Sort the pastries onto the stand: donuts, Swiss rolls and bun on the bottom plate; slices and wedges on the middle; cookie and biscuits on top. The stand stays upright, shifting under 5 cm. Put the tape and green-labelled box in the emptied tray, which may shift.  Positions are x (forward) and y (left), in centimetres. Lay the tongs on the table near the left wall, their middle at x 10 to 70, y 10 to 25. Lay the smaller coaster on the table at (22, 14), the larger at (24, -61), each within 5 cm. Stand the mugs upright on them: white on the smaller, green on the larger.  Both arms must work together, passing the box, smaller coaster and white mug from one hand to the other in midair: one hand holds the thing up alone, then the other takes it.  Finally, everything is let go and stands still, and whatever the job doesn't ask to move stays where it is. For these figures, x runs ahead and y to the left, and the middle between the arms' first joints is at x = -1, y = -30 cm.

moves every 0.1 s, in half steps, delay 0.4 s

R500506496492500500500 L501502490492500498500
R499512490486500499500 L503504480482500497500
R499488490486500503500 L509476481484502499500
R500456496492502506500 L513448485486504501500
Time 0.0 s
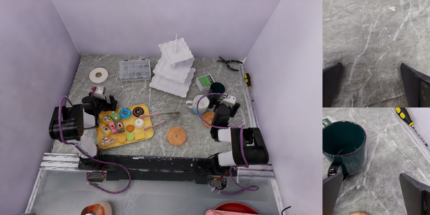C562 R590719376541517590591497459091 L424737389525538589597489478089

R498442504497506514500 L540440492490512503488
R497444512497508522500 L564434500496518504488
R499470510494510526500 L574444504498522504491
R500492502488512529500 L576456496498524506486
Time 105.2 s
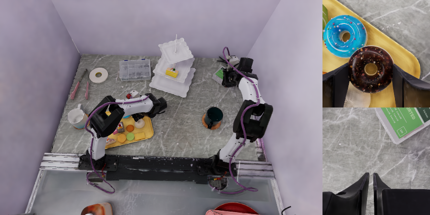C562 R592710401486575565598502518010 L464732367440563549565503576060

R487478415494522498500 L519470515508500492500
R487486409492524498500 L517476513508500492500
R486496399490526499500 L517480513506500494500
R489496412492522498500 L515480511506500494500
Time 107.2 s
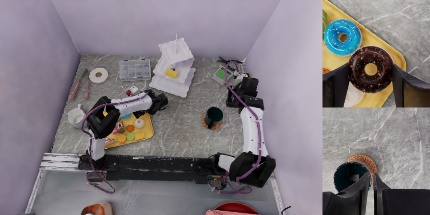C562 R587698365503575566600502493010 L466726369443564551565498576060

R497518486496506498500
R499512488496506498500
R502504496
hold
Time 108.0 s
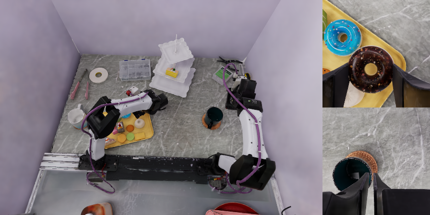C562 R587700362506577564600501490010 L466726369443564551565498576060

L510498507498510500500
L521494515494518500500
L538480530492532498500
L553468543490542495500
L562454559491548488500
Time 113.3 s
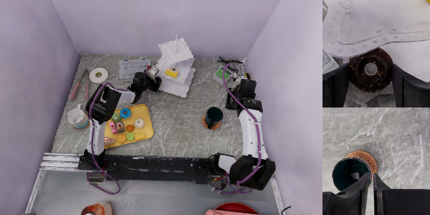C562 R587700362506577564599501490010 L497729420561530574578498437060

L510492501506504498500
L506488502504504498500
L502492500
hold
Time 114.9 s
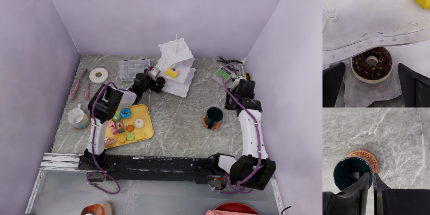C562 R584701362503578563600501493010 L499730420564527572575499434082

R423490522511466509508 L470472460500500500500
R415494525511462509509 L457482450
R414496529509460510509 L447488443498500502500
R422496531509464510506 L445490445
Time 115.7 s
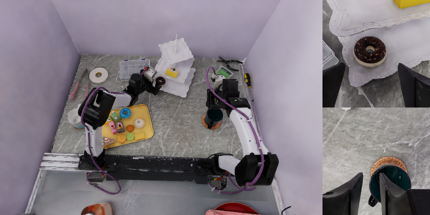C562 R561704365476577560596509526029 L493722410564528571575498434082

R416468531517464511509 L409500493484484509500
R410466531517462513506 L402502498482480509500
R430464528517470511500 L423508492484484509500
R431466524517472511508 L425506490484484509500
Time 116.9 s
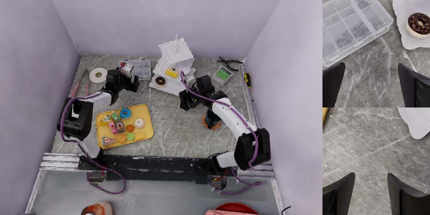C562 R531709367447573543575516564056 L459716411545539580588498452082

R420466511515468515508 L423476480488480505500
R408468507517464517505 L411476477486478507500
R422468509515470515500 L421476481490480505500
R422468509517470517500 L422476474488480505500
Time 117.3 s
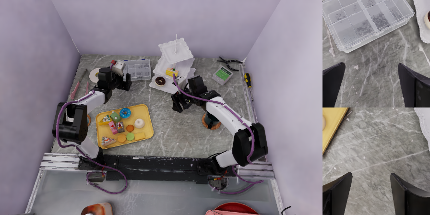C562 R521710366440572536565518574064 L448713410537544582592497460082

R418468511517470519500 L424482466486480505500
R407468511519466519500 L410480461484476505500
R418468511517470519500 L424480466488480505500
R420468509519470519504 L428478460488480505500
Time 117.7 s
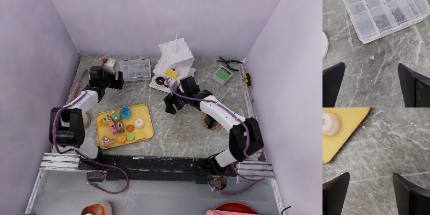C562 R511712364434570528554518582070 L437710408529547583595497469082

R418468507519470519500 L429480454486480505500
R406470505519466521500 L419480445484476505500
R418470507517470519500 L431482454486478505500
R420472501517470521500 L435482448486478503500
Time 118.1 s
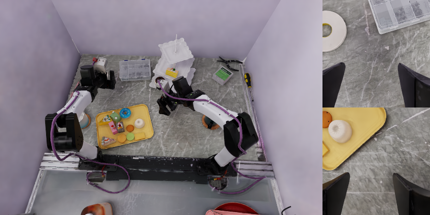C562 R501713363428566521543517589070 L425707405521552583597497478082

R418472499517468521500 L436486440484478503500
R405472493519464523500 L424484430482476503500
R418470495517470521500 L438484441486480503500
R417474489517470521500 L444480439488480503500
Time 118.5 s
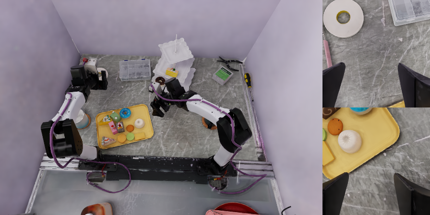C562 R492715362424563514531516594073 L415704399512556582599497487082

R415474487517468523500 L446482433486478501500
R405476483517464525500 L435480424486474501500
R398482472517460525500 L440476433490476503500
R400484466515460525500 L455478447492482502500
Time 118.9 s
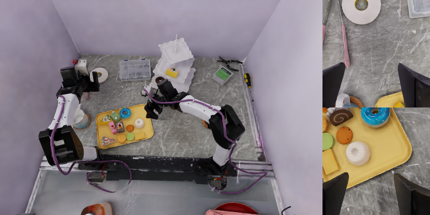C562 R482718359420560506518513598073 L406701392504559581600497497082

R404482466515462525500 L469484458494486502500
R427472480513470523500 L480492469494490500500
R437472484513474521500 L487496475494492500500
R445472487511478521500 L493498482496494502500
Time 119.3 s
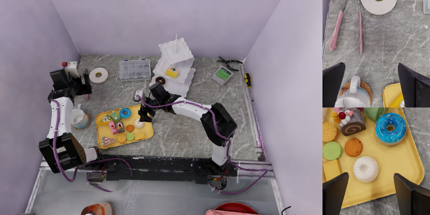C562 R471721354417556496502510599073 L397696384495561579600498508082

R445474485511478519500 L493498484496496502500
R447478481509480518500 L493498486
R453478483507482516500 L493498486
R459472490507484516500 L493498488
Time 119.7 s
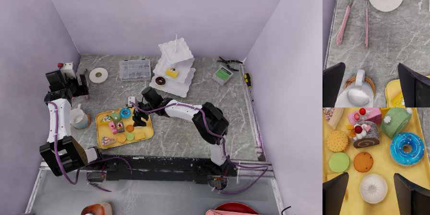C562 R463723350416552488490507599073 L395696382493562578599498511082

R464470494507486516500 L494498492
R466472496507488516500 L496500496
R466474494505488514500
R465478492505488514500
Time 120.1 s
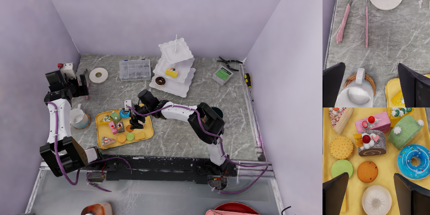C562 R459725346416551483484506599073 L395696381492563577599498511082

R468478494505488514500
R474474498505490514500
R476470501505490514500
R478468503505492514500
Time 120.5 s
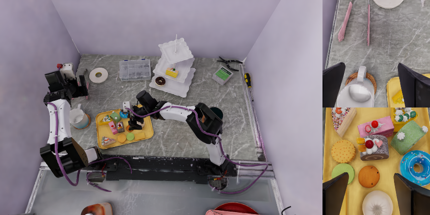C562 R457726345416550482482505598073 L395695380491563577599499512082

R478468501505492512500
R478468503505492512500
R480472503503492510500
R488482501502494508500
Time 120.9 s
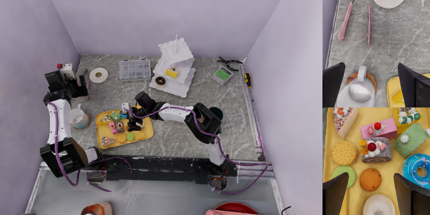C562 R456727344416550481480505598073 L395695380491563577599499512082

R496496498
R502504498
R504506498
R504506500
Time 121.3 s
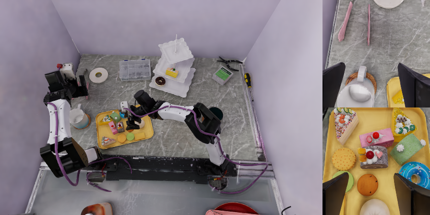C562 R453723345414546479477501597073 L395695380491563577599499512082

R504506500
R504506500
R504506500
R504506500
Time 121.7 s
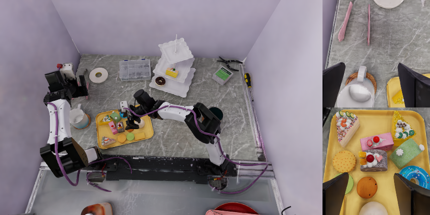C562 R453722344413545478476501597073 L395695380491563577599499512082

R504506500
R504506500
R500508498500498498500
R498512498500494498500
R484522499500494500500
R472528500500492502500
R472514502500494504500
R468502500502494506500
R468490498504496508500
R464488498507496510500
R470490498504498508500
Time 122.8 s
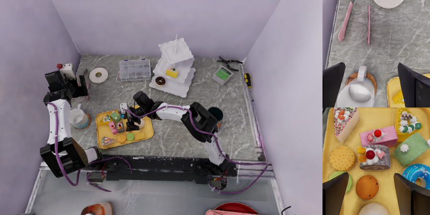C562 R452730344416548476474504597073 L395695380491563577599499512082

R474494500504498506500
R476492503502500506500
R476492507502500506500
R478492505502500506500
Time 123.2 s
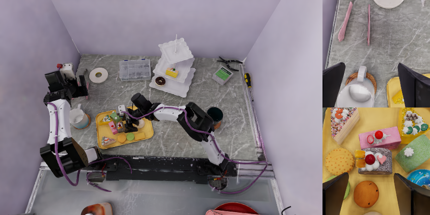C562 R449732343416547474472503596073 L395695380491563577599499512082

R478492503
R480490503
R480488503
R482486505
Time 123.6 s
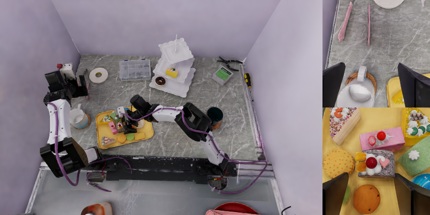C562 R448735342416547474472503596073 L394695380491563577599499512082

R484484505
R486482505
R486482505
R486482505
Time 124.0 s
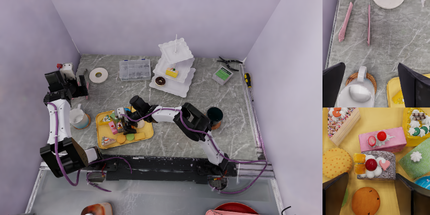C562 R448736342416547473471503596073 L394695380491563577599499512082

R490486505
R494492502
R500500502
hold
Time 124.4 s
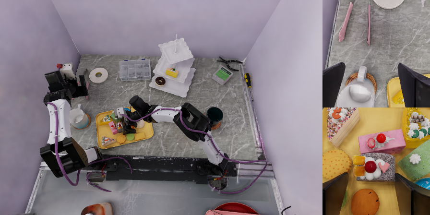C562 R446735342415546474471502596073 L394695380491563577599499512082

hold
hold
R502502502500500498469
R502502502500500498469
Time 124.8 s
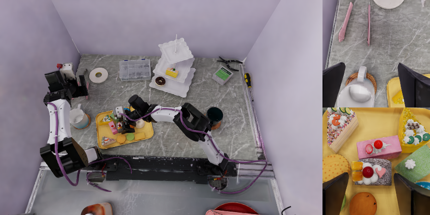C562 R445733342415545474471501596073 L394695380491563577599499512082

R502502500500500498478
R502504500500500498491
R504504500500500498492
R502504500500500498492
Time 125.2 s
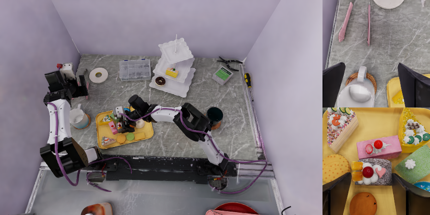C562 R445733343415545474471501596052 L394695380491563577599499512082

R512496499500500496490
R522488497498498496490
R536466502
R549442509
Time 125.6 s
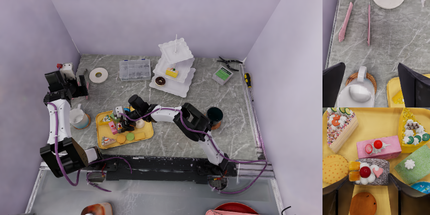C562 R445733343415545474471502596051 L394695380491563577599499512082

R549428509500500500490
R545420515
R531434510504498508490
R524456501502496506490
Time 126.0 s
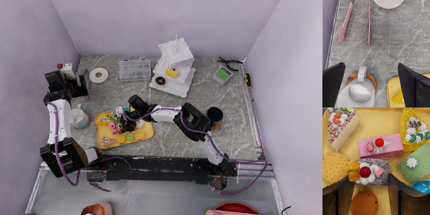C562 R447733342416547473471503596051 L394695380491563577599499512082

R518472495500496506490
R516476493500496506490
R514474495500496506490
R514474495500496506490
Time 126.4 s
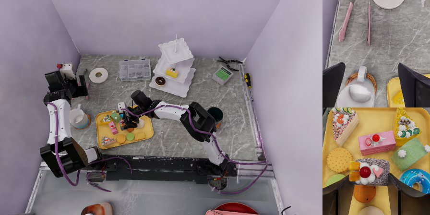C562 R451726345416548475473502596051 L394695380491563577599499512082

R512474497500496506490
R510478499
R506488500
hold
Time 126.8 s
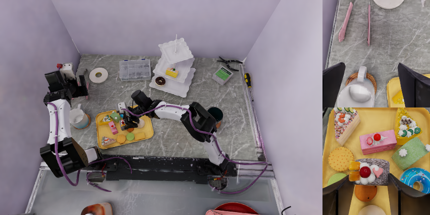C562 R451726344416548474472503596051 L394695380491563577599499512082

R502510496
R502510498
R500508500
R500506500
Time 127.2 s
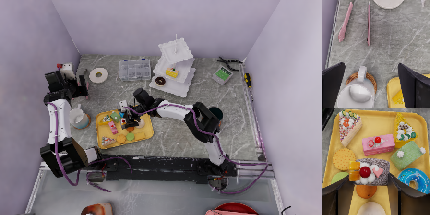C562 R452722344415545474471501596051 L394695380491563577599499512082

R498506500
R498506500
R498506500
R498504500
R498504500
R511502509498506496490
R523498519496510494490
R544488535494516492490
R563476550494524492490
R567466552494526492490
R569454552496528494490
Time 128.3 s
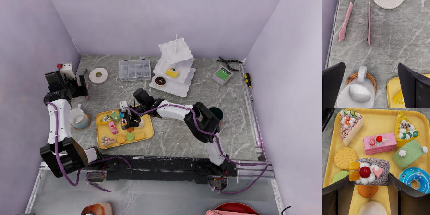C562 R453723344415546473471503596051 L394695380491563577599499512082

R569450548496528496490
R577458546494528494490
R562470536494524494490
R564472536492526492490
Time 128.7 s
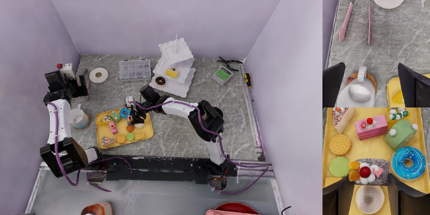C562 R462720352414548480481506598051 L394695380491563577599499512082

R568474532492526492490
R582472535490530493490
R570474532494526494490
R572470530494528494490
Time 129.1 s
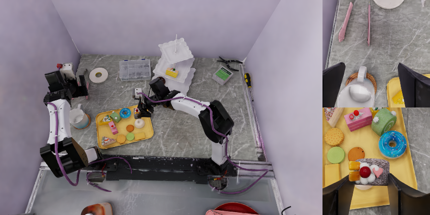C562 R472715358413548489492508599051 L394695380491563577599499512082

R574474524494528494490
R585476523490532493490
R571478520492526492490
R574476524492528494490
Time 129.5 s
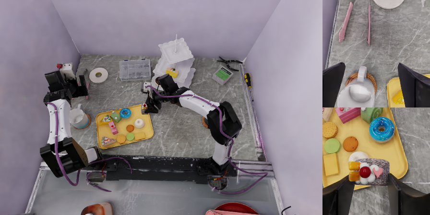C562 R482711363413550498503511599051 L394695380491563577599499512082

R577480518492530494490
R589480517490534495490
R573482514492528494490
R571478522496530496490
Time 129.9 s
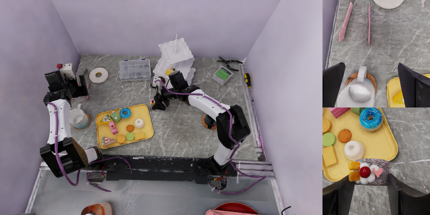C562 R493707367414551506515514598051 L394695380491563577599499512082

R572480524496530498490
R584482529494536498490
R570484524496530498490
R566482530498530498490
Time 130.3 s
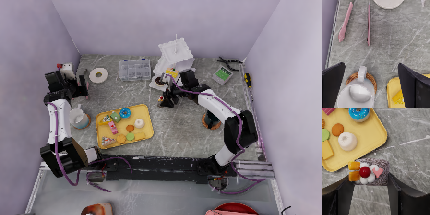C562 R504703369416552516528516595051 L394695380491563577599499512082

R566484532498530500490
R578484540498536500490
R568486534498532500490
R568480534500532500490
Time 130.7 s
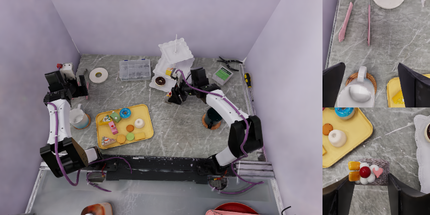C562 R515700373419552527540516590051 L394695380491563577599499512082

R568478534502530502490
R578474540504534502490
R568478534504530502490
R563478542508524504490
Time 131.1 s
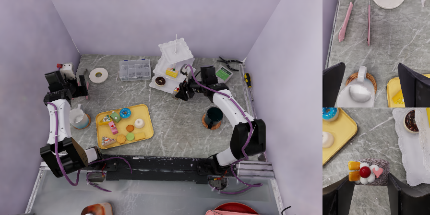C562 R525697379423551538552516584051 L394695380491563577599499512082

R559478553512520505490
R564476564516520505490
R563482580520516507490
R551490589522508507490
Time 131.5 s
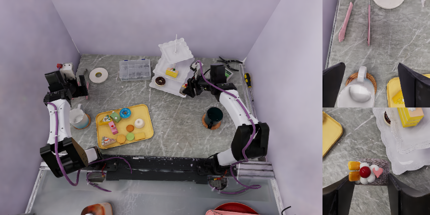C562 R535695383428550548562516577051 L394695380491563577599499512082

R546494598524502507490
R531486578524498505490
R529480582528494506490
R527482585533490508490
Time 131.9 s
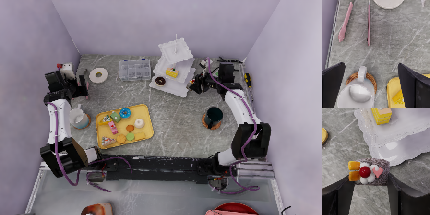C562 R545695390432546557569514571051 L394695380491563577599499512082

R534490598535488508490
R536508600533484510490
R530514596535480512490
R521512593537476512490
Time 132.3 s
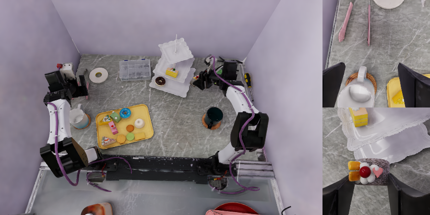C562 R550697400430541559568512572051 L394695380491563577599499512082

R519520583535476512490
R517526577533476510490
R518534571531478510490
R515526555526482506490
